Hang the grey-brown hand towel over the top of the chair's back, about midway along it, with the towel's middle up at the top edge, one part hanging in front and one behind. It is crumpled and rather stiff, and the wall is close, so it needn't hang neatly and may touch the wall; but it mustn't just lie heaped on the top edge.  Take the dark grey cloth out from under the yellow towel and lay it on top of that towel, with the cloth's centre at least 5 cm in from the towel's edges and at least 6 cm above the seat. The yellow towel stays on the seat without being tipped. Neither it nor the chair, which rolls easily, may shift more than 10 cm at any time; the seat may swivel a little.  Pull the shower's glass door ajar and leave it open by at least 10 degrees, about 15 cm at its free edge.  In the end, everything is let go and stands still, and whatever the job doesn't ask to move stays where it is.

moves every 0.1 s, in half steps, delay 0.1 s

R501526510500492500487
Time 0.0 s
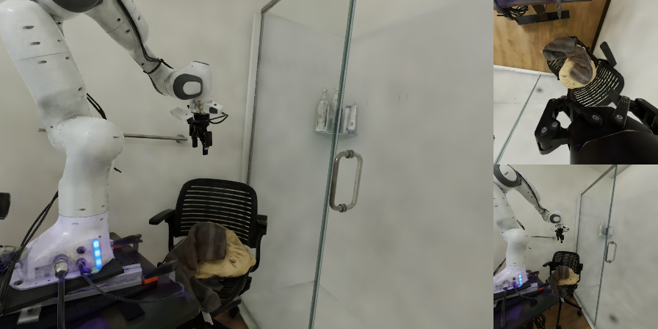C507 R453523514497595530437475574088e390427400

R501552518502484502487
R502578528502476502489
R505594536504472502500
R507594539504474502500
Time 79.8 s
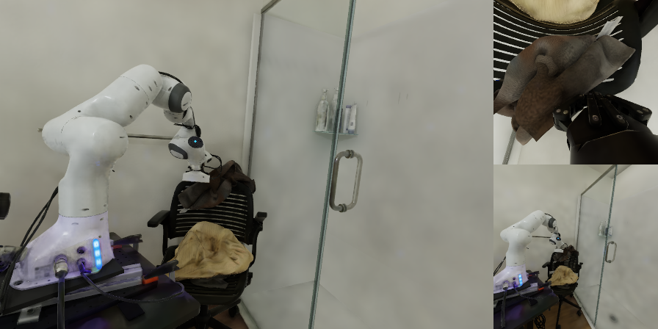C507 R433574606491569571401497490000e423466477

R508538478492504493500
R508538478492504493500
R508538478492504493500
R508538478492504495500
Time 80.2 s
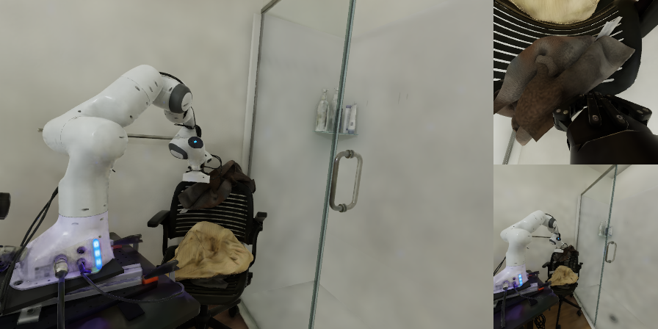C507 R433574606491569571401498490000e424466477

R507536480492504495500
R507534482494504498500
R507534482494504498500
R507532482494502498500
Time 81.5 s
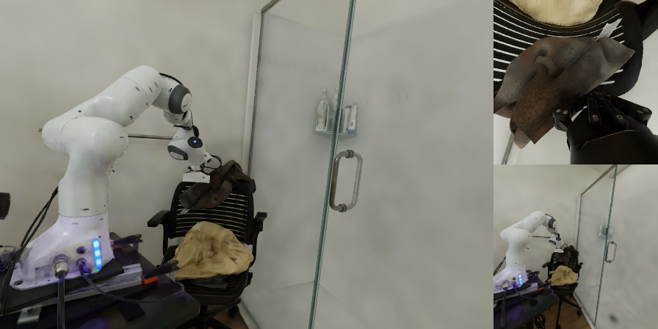C507 R434575607492571570401500490000e422467477

R477448464478504496500
R479446460482504499500
R477420452476506500500
R483412427470512502500
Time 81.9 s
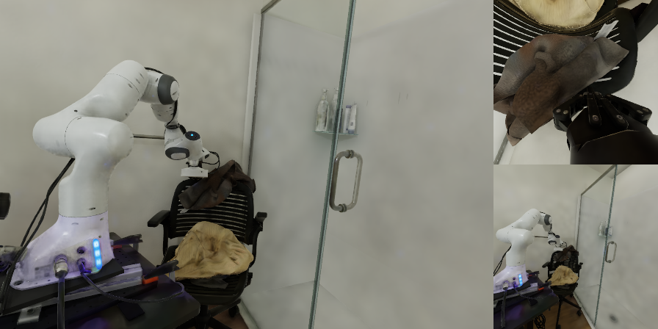C507 R431572607495577564401502490000e409462477

R489410399462516501500
R494424393466518502500
R495442399474518504500
R496462412480514505500
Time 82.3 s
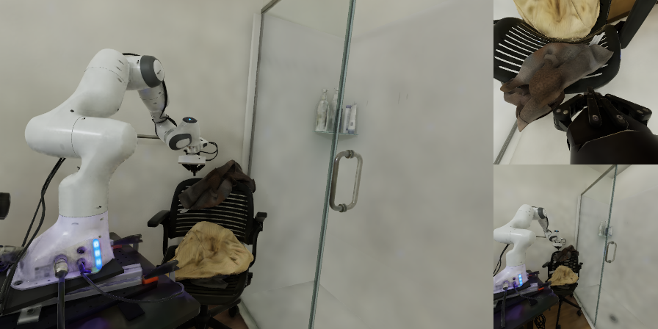C507 R430561600500585552400503494000e398453472

R499476426484512505500
R498480438486510503500
R496480448490508503500
R493478453490508503500
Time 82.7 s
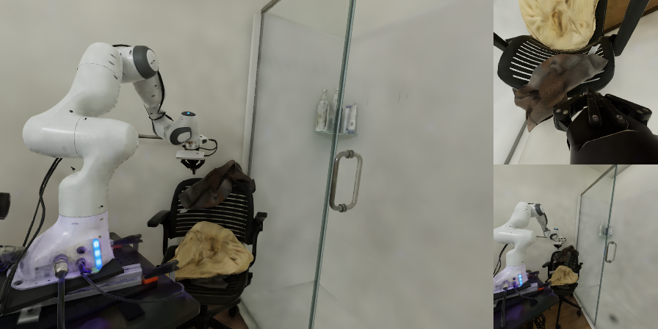C507 R431558593502589546400503498000e396449467

R491476455492508505500
R491474455492508505500
R493476461494506506500
R492480465494506504500
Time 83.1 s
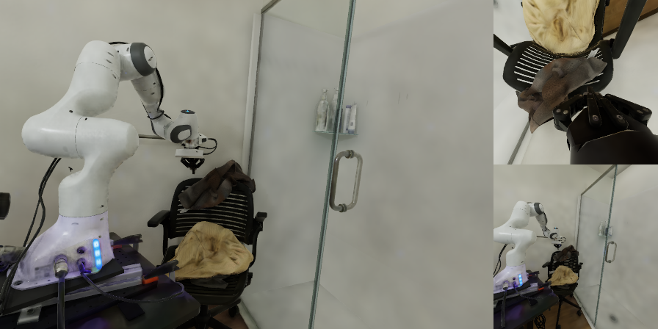C507 R431557590503590543400503500000e395447466

R492482471496504504500
R492484473496504504500
R490486475498504504500
R492484475498504504500
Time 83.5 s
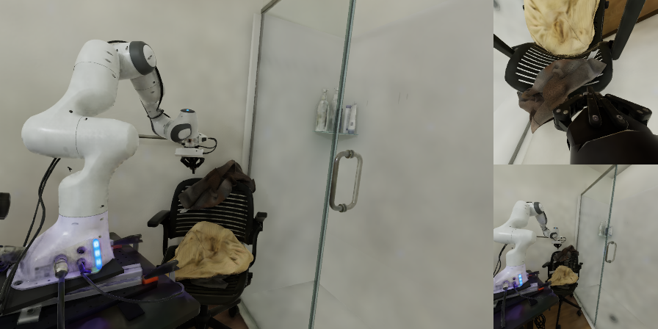C507 R431557589503591542400503500000e394447465

R492484477
R493488483
R497492490
R498498496
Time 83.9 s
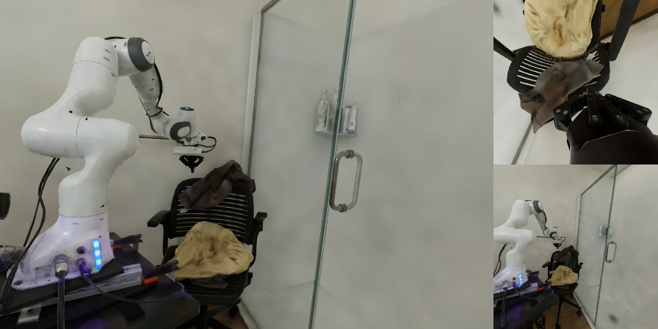C507 R430555587502591542400502501000e394445463

hold
R502504504
R502504506
R502504506
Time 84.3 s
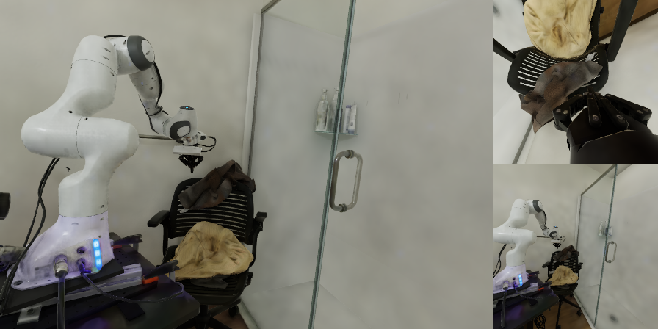C507 R430555586502591541400501502000e394444461

R504504506
R504504506
R504504506
R504504506
R504502506
R504502506
R503500508
R503500508
R502498506
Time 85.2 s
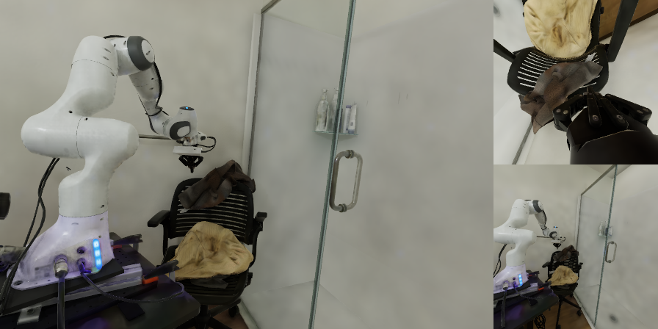C507 R430555586502591541400501501000e394444462

R502500504
hold
hold
hold
R521510483498512504540
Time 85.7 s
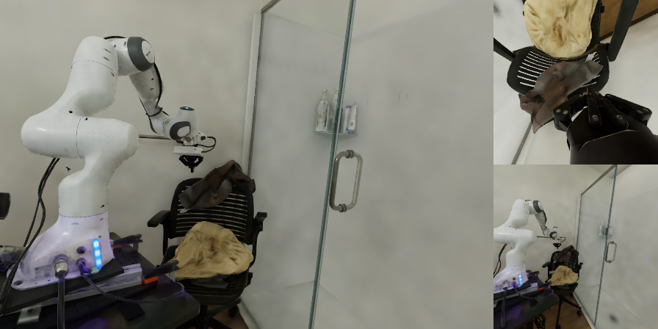C507 R430555586502591541400502501000e394444462

R538522467495522508540
R556534448493532510540
R561542434491538511540
R549536437491534511538
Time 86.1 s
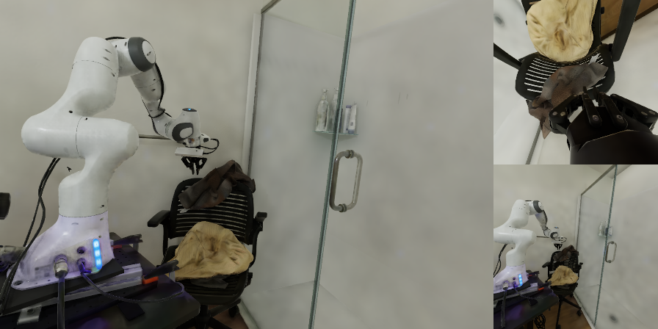C507 R436558583504592539401500512024e395445463

R545536437491534511529
R545536435491536513520
R538532441493532514511
R541536437493534514500
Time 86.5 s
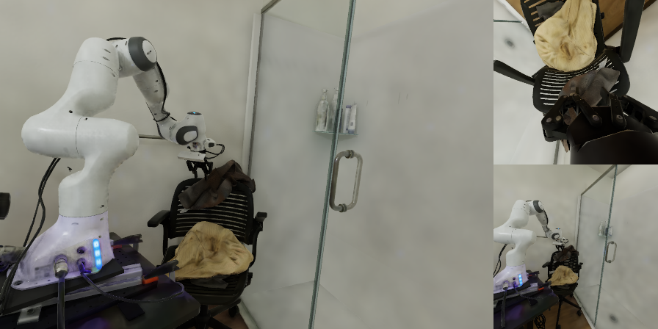C507 R446563575507594535404497529057e396445463

R543536433491536515500
R537534438493532514500
R539536437491534515500
R543538435491538515500
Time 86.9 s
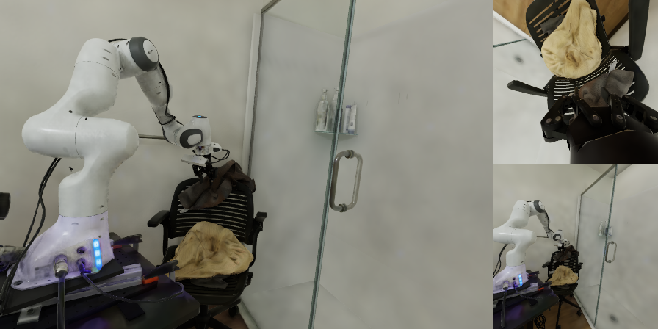C507 R454568568509595530410494544058e398445464

R536532440493534516500
R539536439493534516500
R541538435491536515500
R534534442493532516500
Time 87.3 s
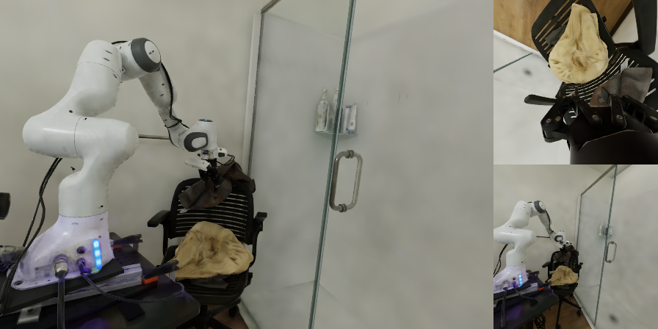C507 R462573560509596525420492559058e400447465

R534542440493534516500
R532550440493536516500
R528550444493534514500
R526560444491534513500
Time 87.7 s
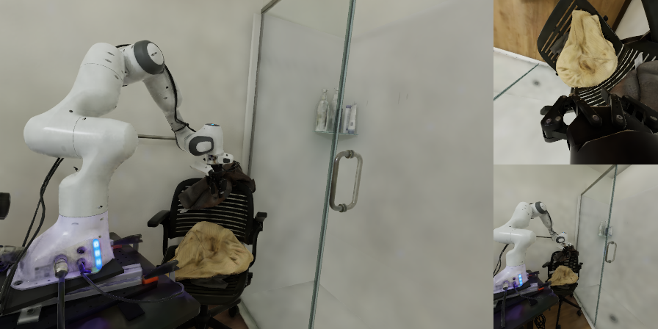C507 R470579552508597521431491572058e403448467

R524568446491534513500
R524574446493534514500
R522580451493532512500
R517586457493530512500
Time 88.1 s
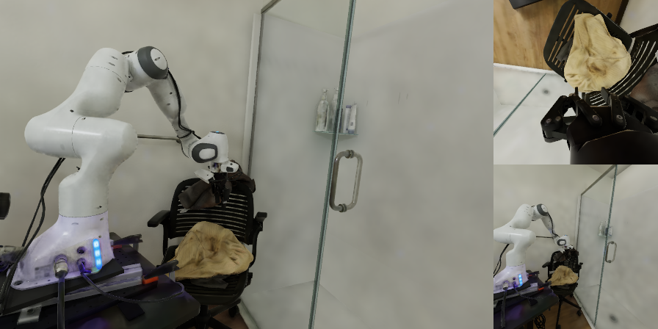C507 R476588543508599515444492583058e405453471

R515588465495530510500
R505564480497522508500
R507566482499522508500
R507570482500522506500
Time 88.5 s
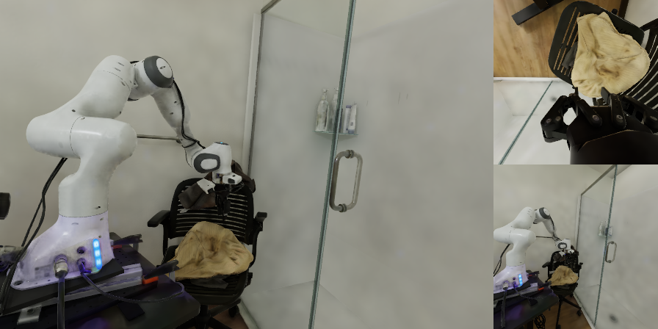C507 R479600537505599510455493589058e408459475

R512580479500526506500
R509564485500520504500
R511568483498520504500
R513572483498522504500
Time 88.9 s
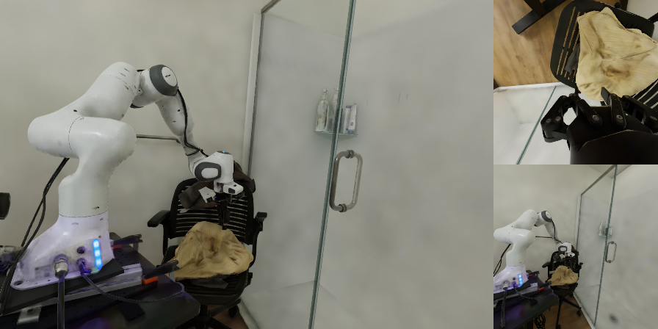C507 R480610532504600507464494593058e411465479

R514582479498526504500
R511564485500520502500
R513570483500522502500
R513574483500524504500
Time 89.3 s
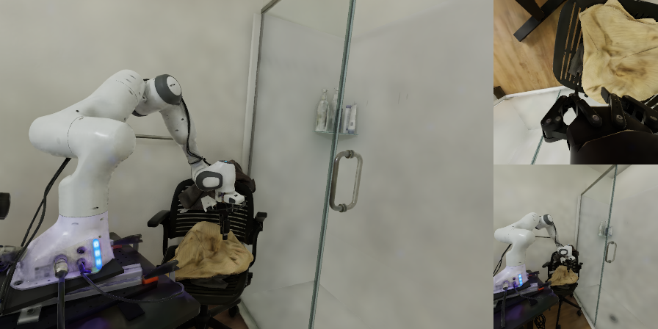C507 R482620528503600504474497596058e414472482

R516582479500526504500
R513564487500520502500
R513570487500520502500
R511574489500520502500
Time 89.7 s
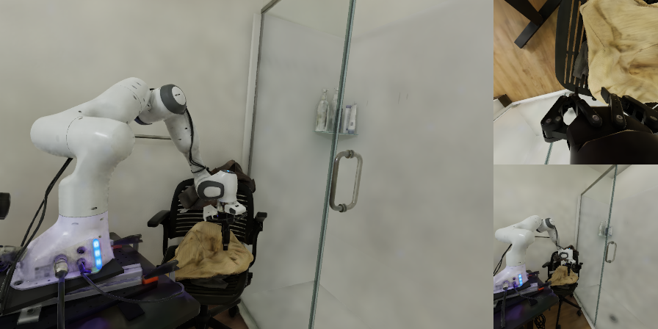C507 R485631524502600502483499599058e418479485

R511586487500522504500
R509566491502516502500
R509574493502514502500
R508578497502514500500
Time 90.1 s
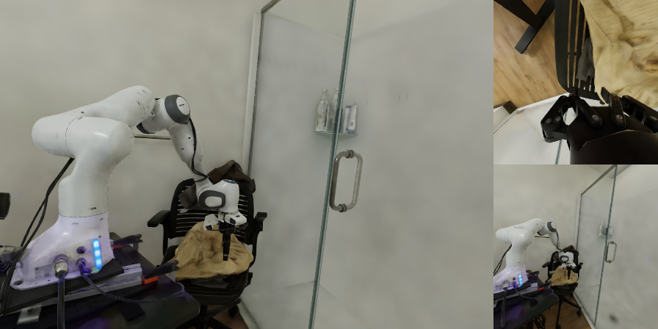C507 R486641521500600500491500600058e421488486

R506584498502514502500
R504570500502512500500
R504566504502508500500
R503556508504506500500
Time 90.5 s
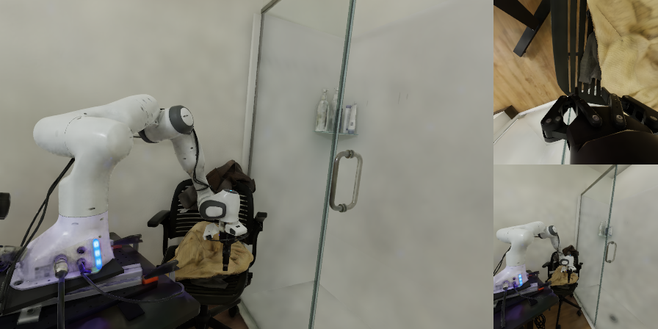C507 R487652519500600498495502600058e425496487

R501550512504506500500
R501542510504506500500
R501536510504506498500
R499530508504504498500
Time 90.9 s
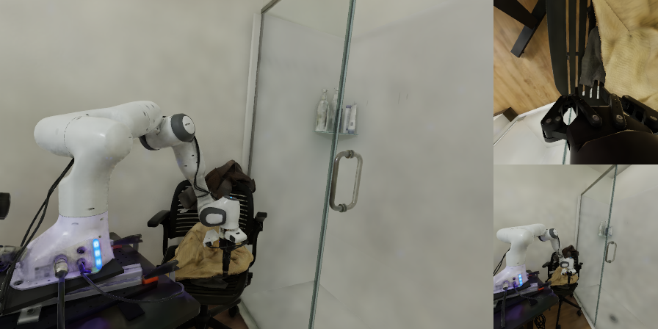C507 R487659519499600498496502600058e426503487

R497526508504504500500
R497524508504504500500
R499522508504504500500
R499520508504504500500
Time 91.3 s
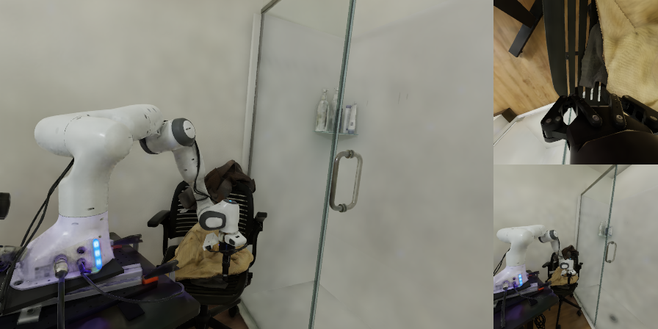C507 R487663519500600498496502600058e427506487

R500516506504506500500
R498510506504506500500
R498504506504504500500
R498502506
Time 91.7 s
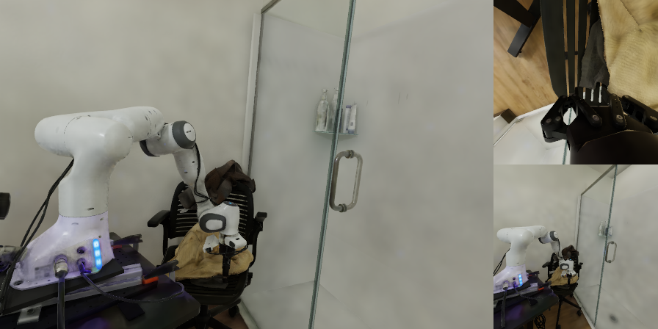C507 R488665519500600498496502600058e427508487

R496500506
R496500506
R496500504
hold
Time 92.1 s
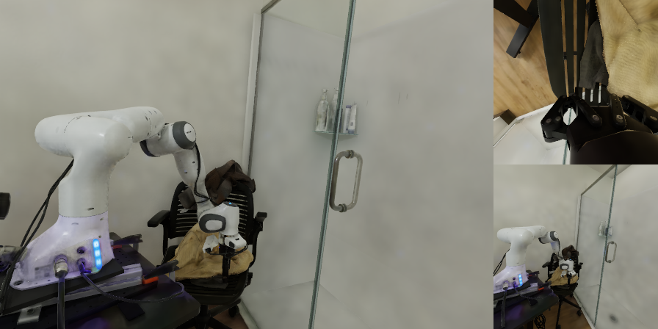C507 R488665519500600499498501600058e427509487

hold
hold
hold
R498502500
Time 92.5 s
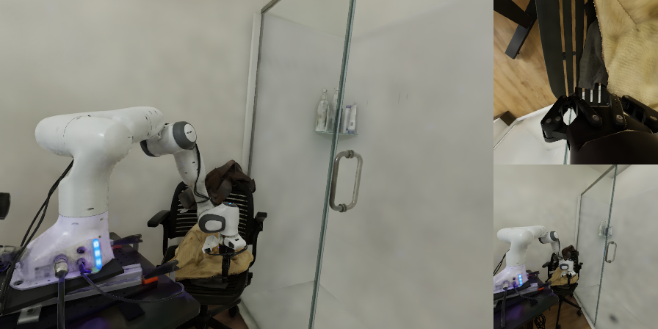C507 R487665520500600500499500600058e428509487

R496508498
R496514498
R498514496
R498518494
R500522494
R500526496
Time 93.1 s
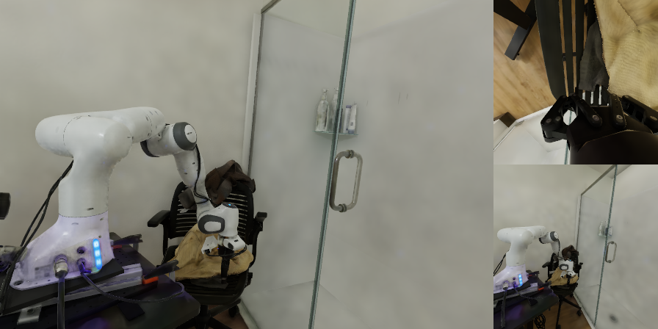C507 R486667519499600500499500600058e428509487

R500522496
R502524498
R502524498
R502526500
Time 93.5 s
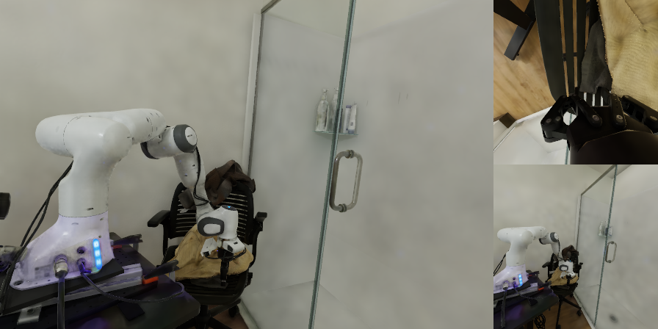C507 R486669519499600500499500600058e428511487

R502522500
R502524500
R502524500
R504526500
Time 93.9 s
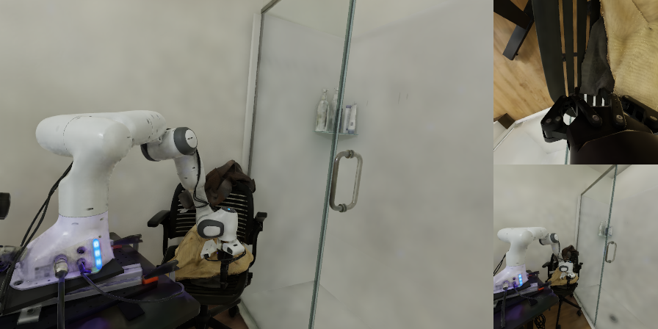C507 R486671519499600500499500600058e429514486

R504524498
R504524498
R500500500
R500500500500500500500
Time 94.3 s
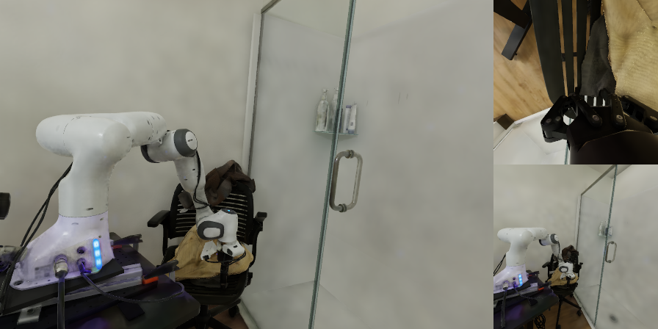C507 R486673519499600500499500600058e429515486

hold
hold
R500500500500500500460
R500500500500500500460
R498500498500500500460
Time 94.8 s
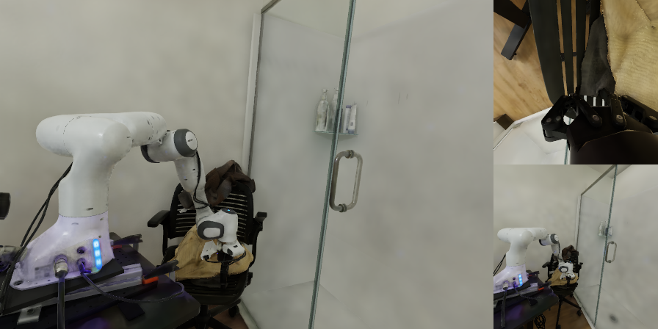C507 R486672519499600501499499600051e429515486

R499504492498500500460
R496506494498500500460
R494506496498500500463
R496504498498500500464
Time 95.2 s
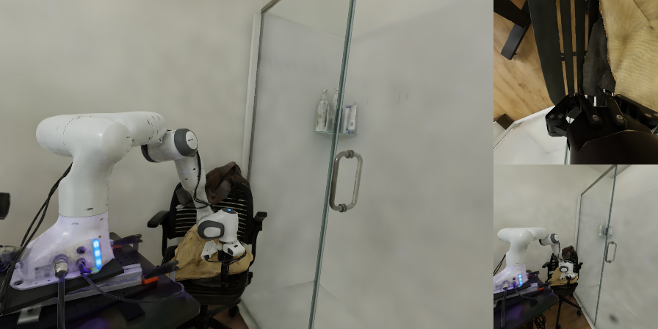C507 R486672519499600501499499600035e429515486

R496504498498500500465
R496504498500500500466
R496504500
R496502500
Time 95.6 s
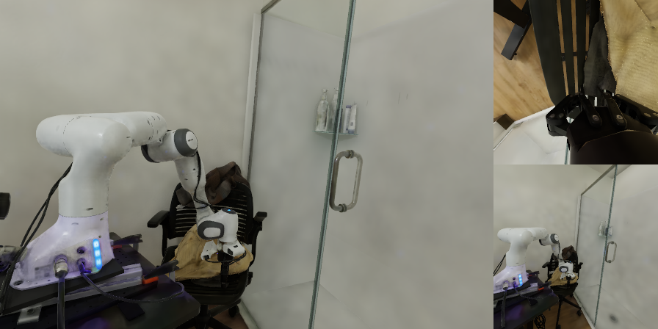C507 R486672519499600501499499600033e429515486

hold
hold
hold
hold
